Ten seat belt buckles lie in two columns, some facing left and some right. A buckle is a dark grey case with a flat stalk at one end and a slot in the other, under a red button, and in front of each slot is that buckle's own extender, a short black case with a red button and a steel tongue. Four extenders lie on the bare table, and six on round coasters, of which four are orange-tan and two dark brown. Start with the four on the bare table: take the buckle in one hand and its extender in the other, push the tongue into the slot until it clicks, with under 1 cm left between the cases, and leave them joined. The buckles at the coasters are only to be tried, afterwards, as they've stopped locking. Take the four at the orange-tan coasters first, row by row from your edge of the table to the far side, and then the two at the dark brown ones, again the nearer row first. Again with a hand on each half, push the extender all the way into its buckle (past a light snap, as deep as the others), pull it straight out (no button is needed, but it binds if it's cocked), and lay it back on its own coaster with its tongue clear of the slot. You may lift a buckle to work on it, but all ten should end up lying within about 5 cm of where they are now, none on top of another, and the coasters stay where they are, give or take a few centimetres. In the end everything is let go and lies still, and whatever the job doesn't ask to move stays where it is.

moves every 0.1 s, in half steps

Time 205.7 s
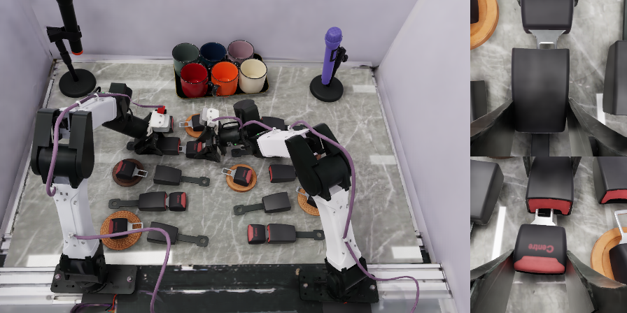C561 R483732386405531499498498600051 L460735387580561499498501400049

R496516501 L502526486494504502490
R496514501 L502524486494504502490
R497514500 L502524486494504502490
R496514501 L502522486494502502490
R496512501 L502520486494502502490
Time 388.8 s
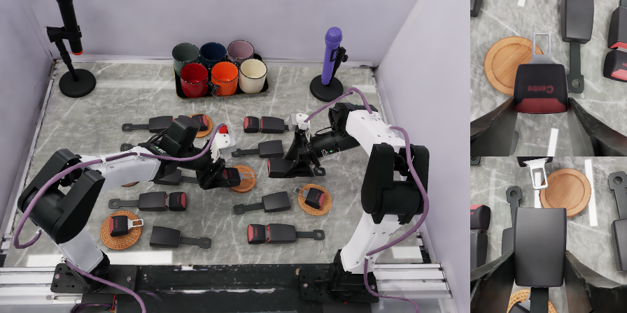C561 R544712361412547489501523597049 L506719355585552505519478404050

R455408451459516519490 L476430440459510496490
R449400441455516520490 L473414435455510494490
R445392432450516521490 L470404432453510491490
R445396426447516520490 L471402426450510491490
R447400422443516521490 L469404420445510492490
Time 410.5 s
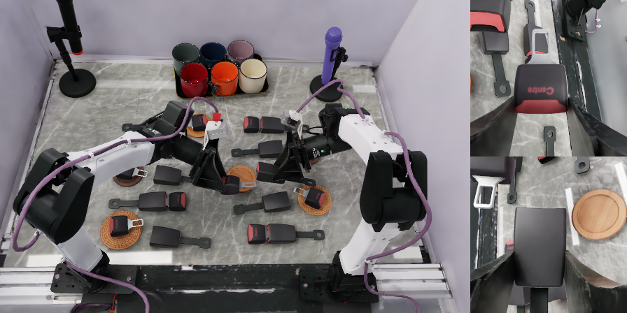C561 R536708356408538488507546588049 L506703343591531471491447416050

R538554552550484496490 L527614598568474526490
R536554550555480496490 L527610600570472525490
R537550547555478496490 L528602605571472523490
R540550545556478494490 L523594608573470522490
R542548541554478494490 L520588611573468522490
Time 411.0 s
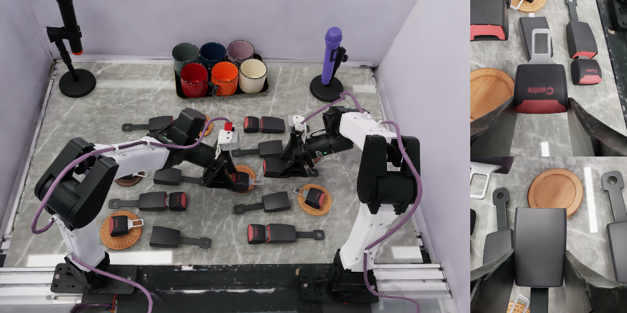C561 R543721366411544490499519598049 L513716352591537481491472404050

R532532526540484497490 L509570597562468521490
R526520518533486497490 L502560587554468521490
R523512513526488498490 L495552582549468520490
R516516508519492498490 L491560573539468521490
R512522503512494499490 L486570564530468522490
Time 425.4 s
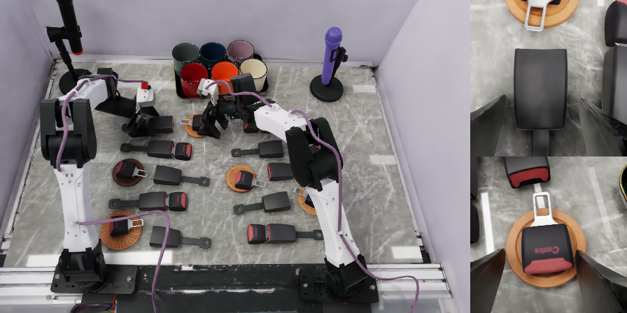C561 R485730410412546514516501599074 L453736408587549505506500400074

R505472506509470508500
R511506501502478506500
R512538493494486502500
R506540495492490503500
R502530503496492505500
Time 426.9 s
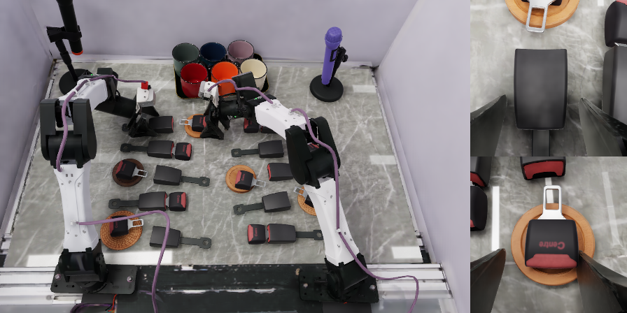C561 R487735408411546503505503600074 L453736408587549505506500400074

R501500512505498506500
R500486513506498505500
R499488508505500504500
R496490505
R495492504
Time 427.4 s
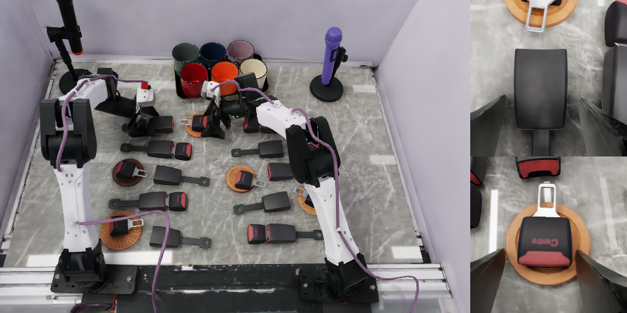C561 R487734410410543504505501600074 L453736408587549505506500400074

R497494500
R497494500
R497494500
R497496500
R497496500
R497496500
R497496500
R498496501
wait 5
R500502500500500497500 L503500500
R500502503502502496500
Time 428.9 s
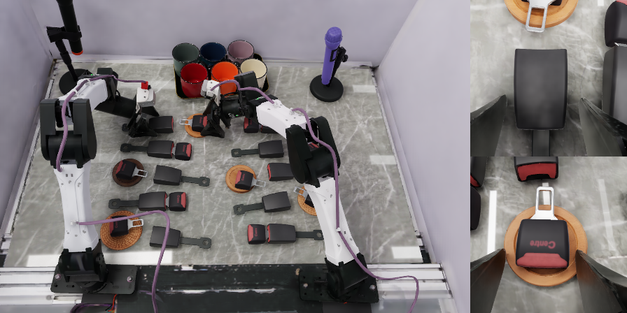C561 R487733410410543504505500600074 L453736408587549505506500400074

R501504504502502496460 L503500500500500500460
R502506503500502497460 L501500502500500500460
R505506504500502497460 L501500502500500500460
R504506502500502497460 L501500502500500500460
R504506502500502497460 L500500500500500500460
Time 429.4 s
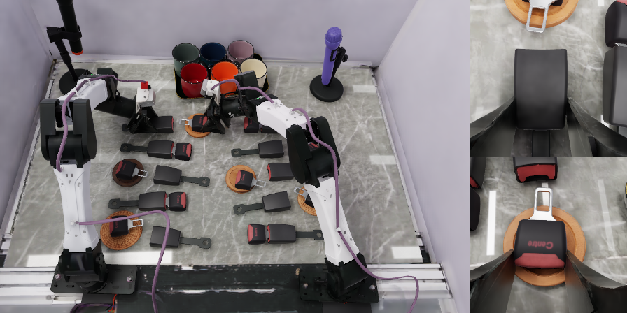C561 R487733410410543504505500600050 L453736408587549505506500400049

R504506502500502497460 L500498500500500500460
R502464509504502499490 L499462511507498499490
R499420516511502501490 L499426518512498499490
R506392498501502502490 L505394504503498498490
R516368478494500502490 L513370485494496495490
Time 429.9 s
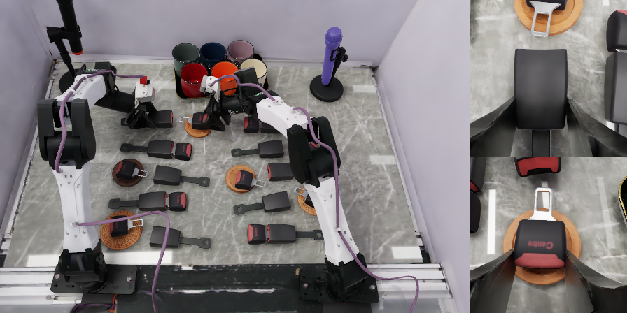C561 R487730411410544504506501600050 L453729410587549508507504400049

R528360445480500503490 L525372448474492490490
R535356425471500505490 L536388419457490487490
R540372414462500507490 L545414405448492485490
R544402403456500506490 L552438397444492483490
R541436405454500505490 L547460401444494483490
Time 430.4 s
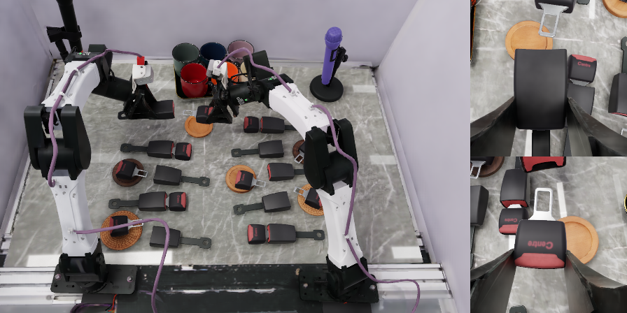C561 R492708401410544500507514599050 L457708400588547505511490401049

R544444393448500505490 L548460392439492484490
R545432385446500506490 L550444388438492482490
R547412375445502507490 L556432376435492482490
R548396369446502512490 L558422369435492482490
R542400374450502514490 L553430376438492482490
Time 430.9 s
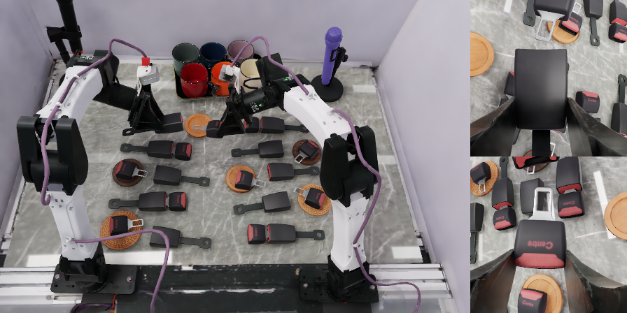C561 R500698382410543490509541591050 L465697382591542497514463408049

R538414382451500512490 L548444385439494484490
R532432394455500510490 L539456399443494486490
R530444398453500508490 L535464405445496487490
R530448396453500508490 L535464402446496489490
R529444397455500510490 L534462403447498490490
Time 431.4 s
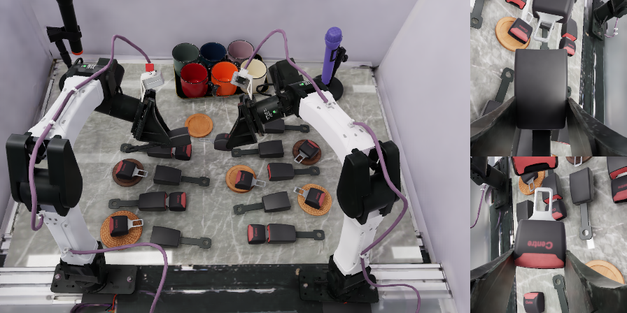C561 R506688366409538483510560580050 L471688365593536490514442420049

R528440395456500511490 L535460402449500489490
R528438395456500511490 L534458403449500489490
R529444397456500511490 L532464404447500490490
R528446395453498511490 L529466404445502492490
R526448394452498510490 L528464402445502492490
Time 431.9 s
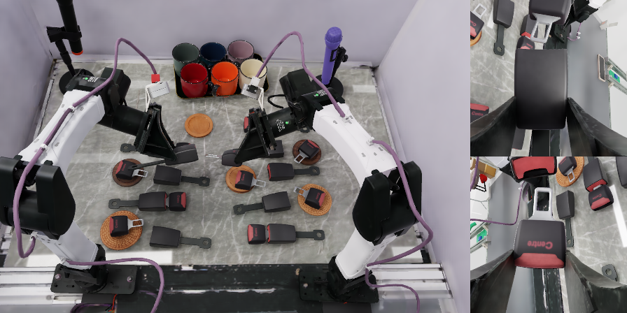C561 R510680350408532477509574567050 L477679349594531483511428432049

R526450396452498510490 L526466406445504492490
R525450395450498511490 L525468405445504492490
R522450392450496511490 L523464406445506492490
R522454394450496511490 L521468410447508493490
R519454394450494511490 L523466412445510494490
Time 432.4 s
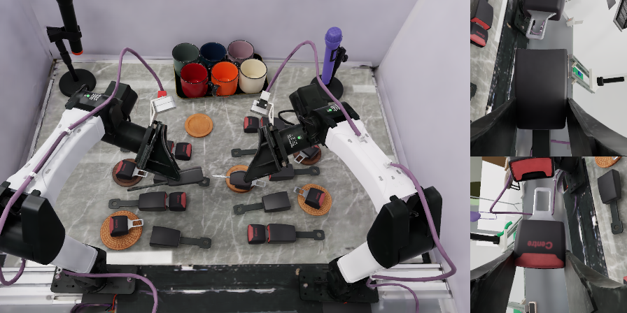C561 R515673334407524471507586550050 L481672332593524473507415447049

R516456399450492511490 L522470414446512496490
R512458407452492510490 L521474423448512498490
R506462420455490510490 L518478435450514498490
R505468431458490507490 L516482449456512499490
R503472442463490508490 L515490461459512499490
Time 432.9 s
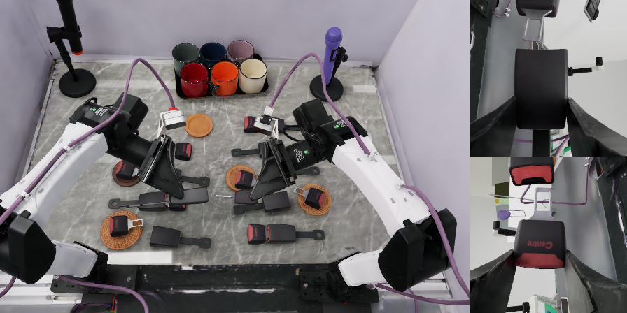C561 R516668321408517465504594534050 L484667319591517462503407464049

R504476449465490507490 L513492465462510499490
R503480455469492506490 L511494469467508500490
R505480461472494506490 L509496475470506500490
R505482464475494507490 L508496478474506500490
R503480468478494507490 L509496483474506500490
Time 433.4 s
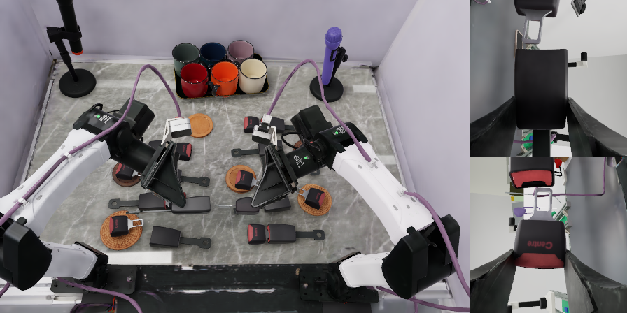C561 R516666316409513461504597524050 L485665314589514457503404473049

R502482470479492509490 L509500483473508501490
R502484470479492509490 L509500483474508500490
R502486476481494507490 L507502487476506498490
R504488479482496506490 L505504494479504499490
R504490482484496505490 L505504496482502499490
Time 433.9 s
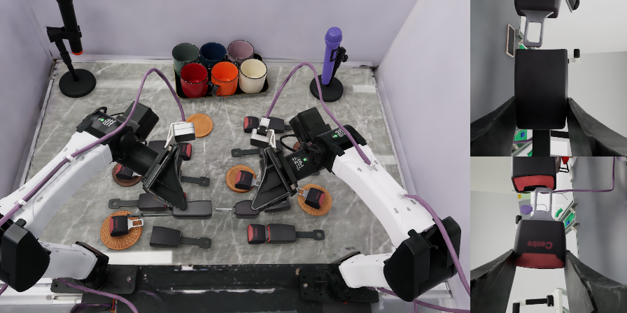C561 R516666314409511459503598520050 L486664312588513454502402478049

R503488485488496507490 L503504498484502499490
R503490485489496509490 L503504498484502499490
R503490485488496507490 L503504498486504498490
R503492488489496506490 L504506499486502498490
R501492492494498505490 L503506500489502499490
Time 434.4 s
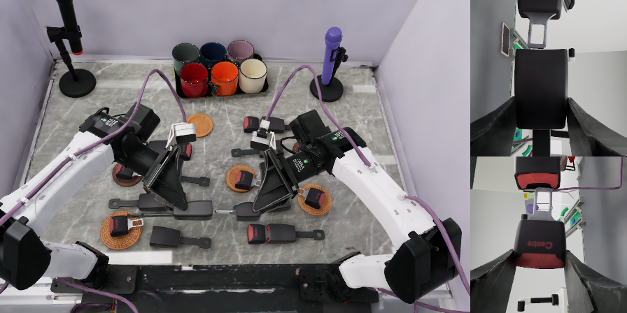C561 R516665313410508458501599517050 L486665311587510453502402483049

R501494494495498504490 L503504500494500499490
R500496497
R500496497 L501496502
R500496500 L500496500
L499496498
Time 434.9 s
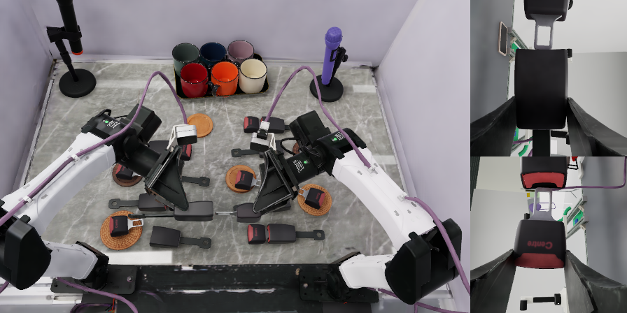C561 R517665312410507457501599515050 L486665312587509452502401485049

L500496500
L499496498
L499496498
L499496498
L499496498
hold
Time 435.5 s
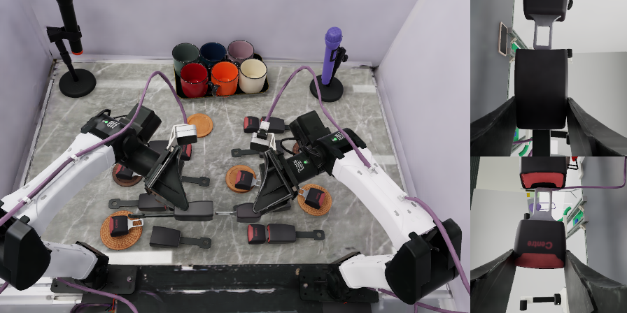C561 R517665312410507457501599515050 L486665312587509452502401484049

hold
hold
hold
R500494497501500504490 L500496497499502498490
R501492494501498507490 L501496492500504497490
R499494498505498506490 L502498496505504496490
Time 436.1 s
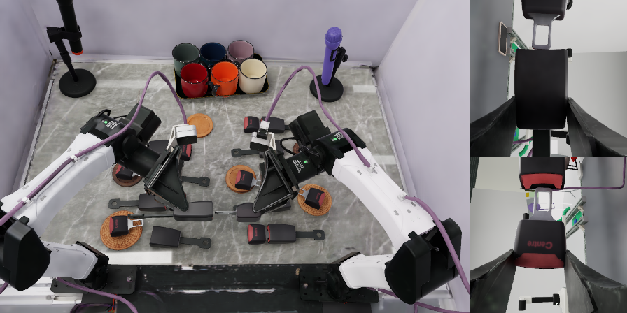C561 R516665312410507457500599516050 L486665311587509452502401484049

R499498498506498505490 L504502499508504497490
R495502504511500504490 L508508507513502497490
R492508509518500504490 L513512513519502498490
R487512513524500502490 L517518519524502499490
R484518515527502499490 L520522523528500501490
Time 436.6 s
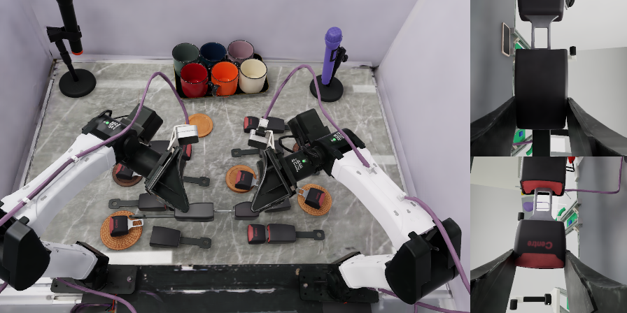C561 R515665313410507457497598522050 L487665311587509451499402480049

R487518513523502497490 L519522521525500503490
R485522517526502495490 L520526523529498505490
R485526517527504492490 L520530525531498507490
R483526518527504492490 L520532525531498507490
R482530519528506491490 L522536528532498508490
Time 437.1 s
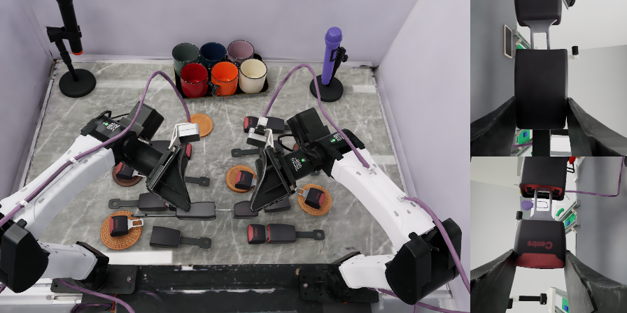C561 R515664314410506456495597524050 L487665311587509451497403477049

R480532523530506490490 L523538530533498507490
R478532524533506490490 L526538530535498506490
R477534526535506490490 L528538534538498506490
R474534528538506491490 L530540535539498505490
R472536529538506491490 L532540538541498504490
